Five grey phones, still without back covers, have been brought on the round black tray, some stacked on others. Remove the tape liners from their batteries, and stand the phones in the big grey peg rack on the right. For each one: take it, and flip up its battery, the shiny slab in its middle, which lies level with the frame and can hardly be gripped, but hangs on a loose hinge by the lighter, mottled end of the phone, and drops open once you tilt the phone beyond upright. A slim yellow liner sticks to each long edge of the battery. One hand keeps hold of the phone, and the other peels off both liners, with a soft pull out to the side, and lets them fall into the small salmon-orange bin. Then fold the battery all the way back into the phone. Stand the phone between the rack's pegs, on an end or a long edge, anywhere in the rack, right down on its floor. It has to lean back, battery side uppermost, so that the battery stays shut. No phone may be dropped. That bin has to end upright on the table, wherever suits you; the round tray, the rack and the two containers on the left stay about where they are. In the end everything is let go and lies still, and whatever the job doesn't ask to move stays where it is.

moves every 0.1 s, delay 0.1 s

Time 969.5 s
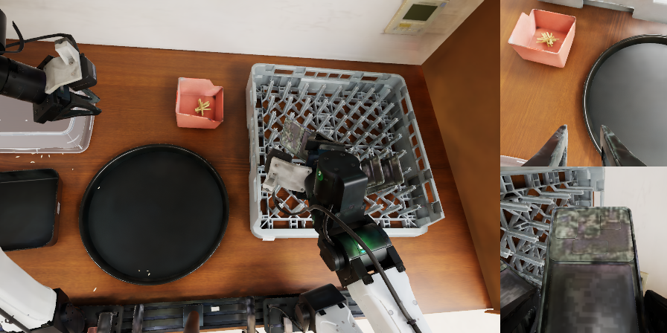C565 R550629318508552585501414552073 L445631334563574522528504404024

R503494506484505495490 L501498495
R502494507483505495490 L500500497
R502496507483505494490 L500501499
R502497508483505494490
R502498508483504494490
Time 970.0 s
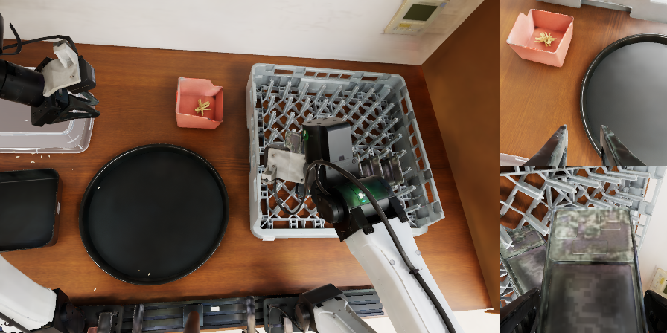C565 R552633317518576563495437577073 L445630333563574522528505404024

R502499508482504494490
R503500508482505493490
R504501508482505493490
R505503508482505492490
R504503508483505493490
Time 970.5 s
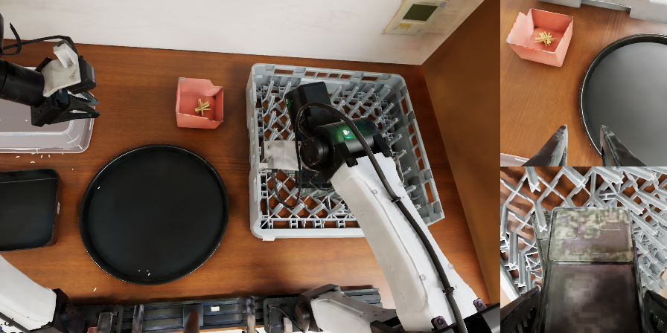C565 R553637317528589534493466594073 L445630333563575522528504404024

R504503508484504493490
R503502508488504494490
R504502508489503494490
R505503506487503493490
R505504506487503494490
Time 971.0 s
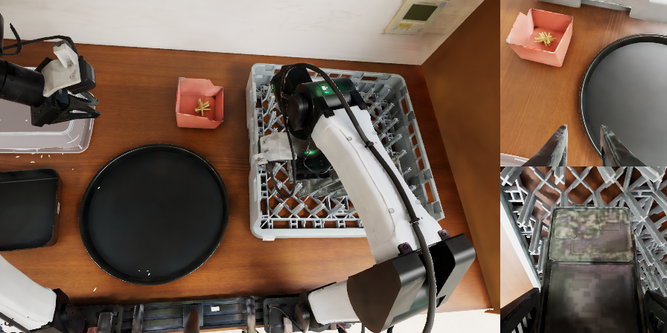C565 R553639317537592511494490599073 L445630333563575522528504404024

R505503507493503495490
R504500507498502497490
R504497505
R504497505
R504497504
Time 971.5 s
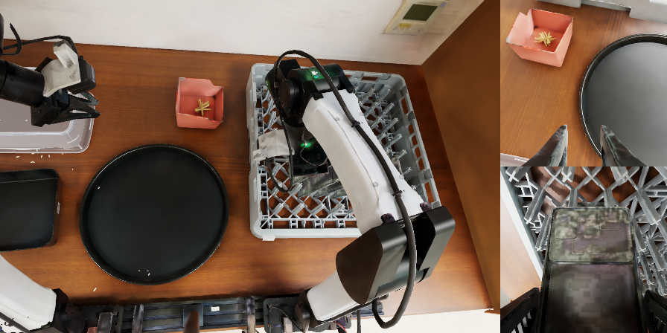C565 R554641318539592503495499600073 L445630333563575522528504404024

R504497504
R503499504
R502500502
hold
hold
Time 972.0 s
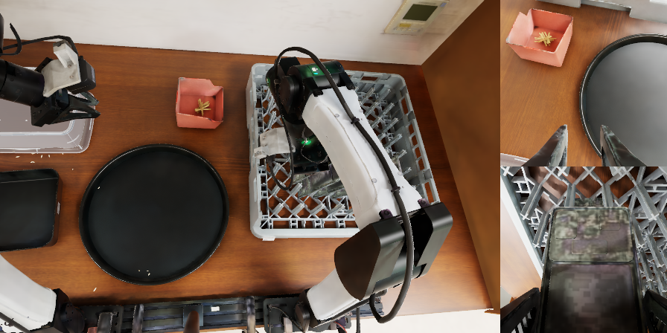C565 R554640319541591503496499600073 L445630333563575522528504404024

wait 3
R499510499
R498520498
R498535496
R498540493497500500490
R498531492497500500490
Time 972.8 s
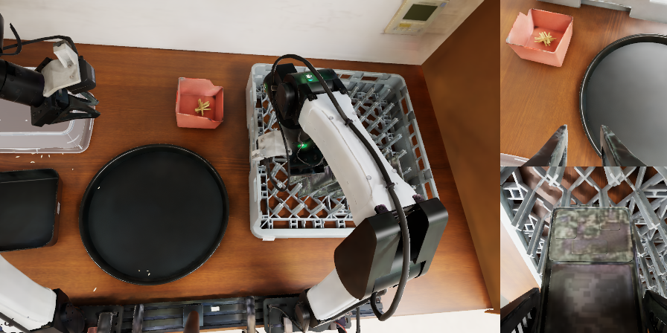C565 R554646320541591503497498600073 L445630333563575522528504404024

R498527493
R497527494
R497528494
R498524493497499500490
R498521493497499500490
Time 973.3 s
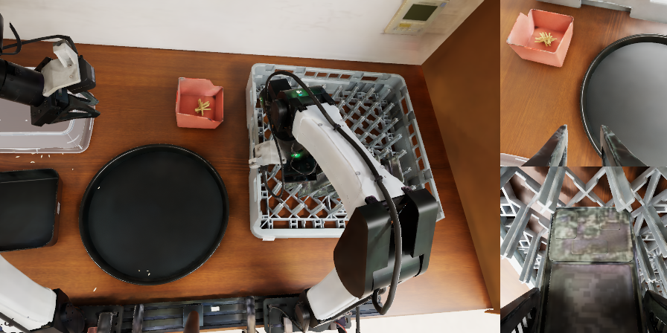C565 R554655319541591503498498600073 L445630333563575522528505404024

R498518493
R497517493
R497516493
R497516493
R497515494
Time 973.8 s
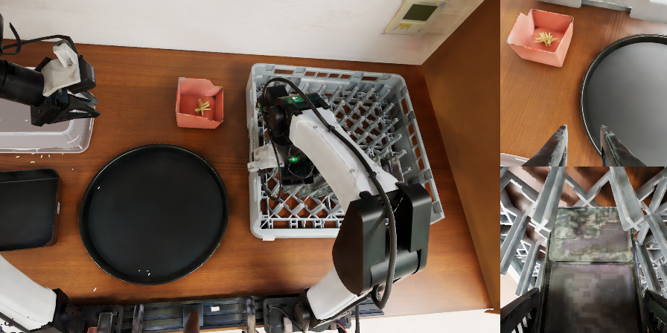C565 R554660319541591503498498600073 L445630333563575522528505404024

R497514493
R497513493
R498512493
R498511493
R498510493
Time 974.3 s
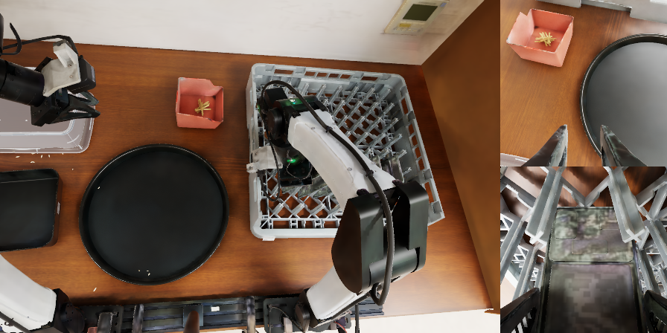C565 R554661320541591503498498600073 L445630333563575522528504404024

R499509492
R499509492
R499509492
R499507494
R500504496
R500502498
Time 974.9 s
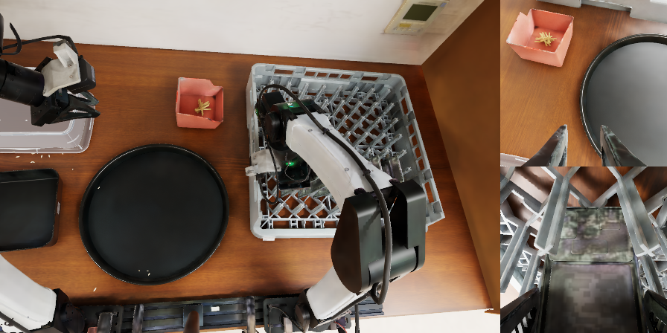C565 R553663318541591502497500600073 L445630333563575522528504404024

R500501499
R501501499
R501501500
R500500500500500500522
R500499500500500500522
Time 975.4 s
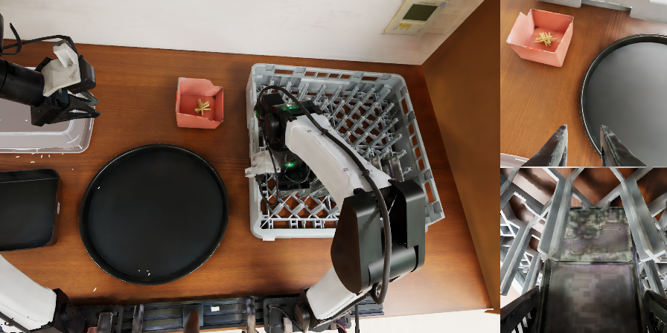C565 R553664318541591501497500600075 L445630333563575522528504404024

R500499500500500500516
hold
R494487500
R489475500
R481463504502500503500
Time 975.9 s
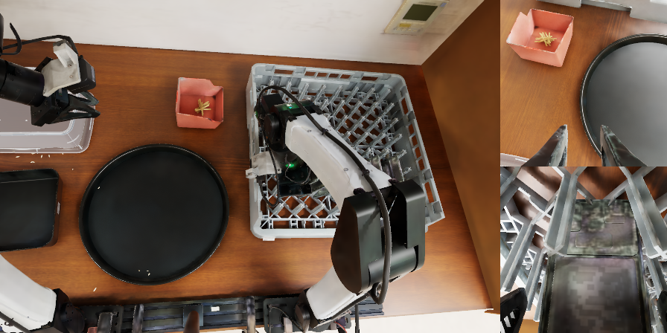C565 R554662316543590499497503600093 L445630333563575522528504404024

R473458509505500506500
R466458507504501510500
R460459505503502513500
R454461504503502516500
R451463503502502518500
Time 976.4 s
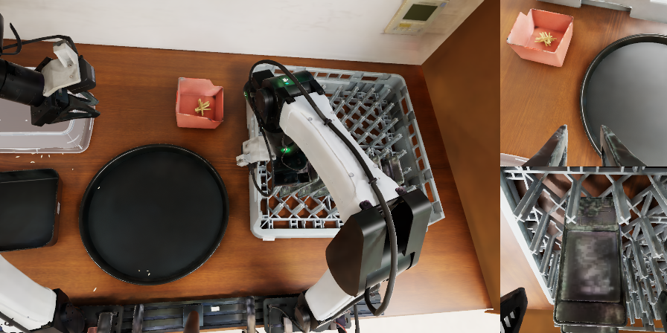C565 R545646317539592501495501600093 L445630333563575522528504404024

R463476501501502515500
R476489501501502511500
R487497499499501507500
R490498499499501505500
R491497499500500504500
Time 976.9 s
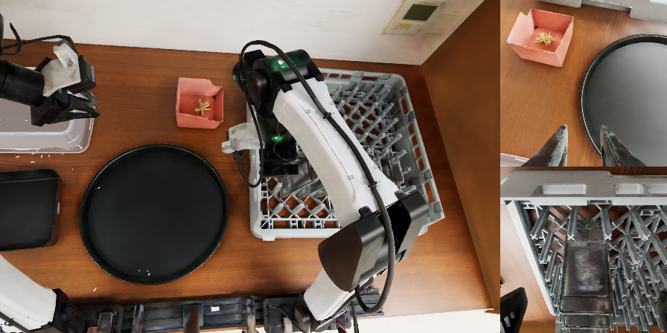C565 R537639318529596502497499600093 L445630333563575522528504404024

R491496499500500504500
R493496500500500503500
R495497500
R498499500
hold
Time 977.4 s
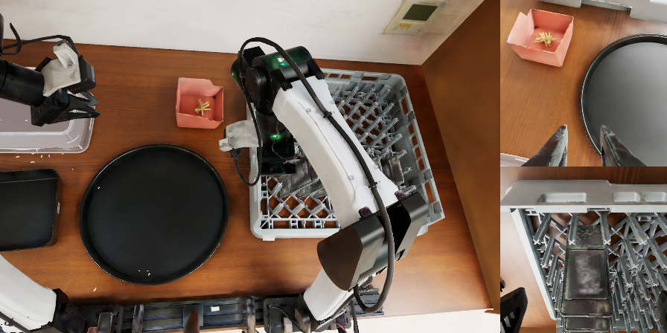C565 R535638318526597501497499600093 L445630333563575522528504404024

hold
hold
hold
hold
hold
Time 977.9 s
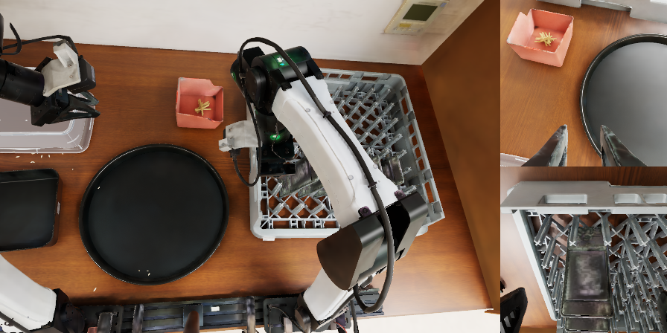C565 R534638318526597501497500600093 L445630333563575522528504404024

hold
hold
hold
hold
hold
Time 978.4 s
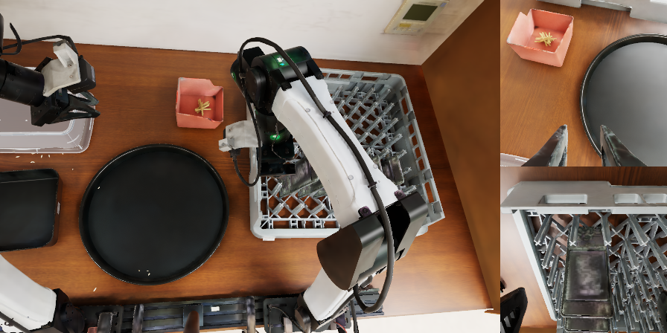C565 R534638318526597501497500600093 L445630333563575522528504404024

hold
hold
hold
hold
hold
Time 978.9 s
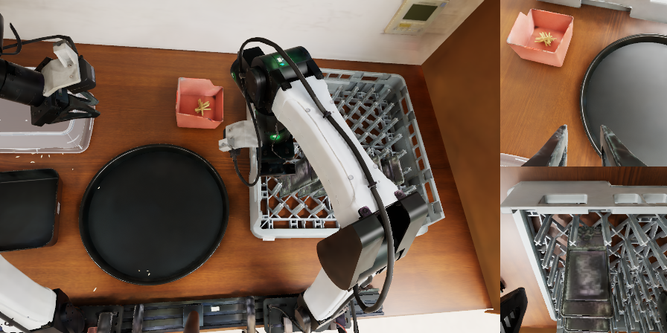C565 R534638318526597501497500600093 L445630333563575522528504404024

done
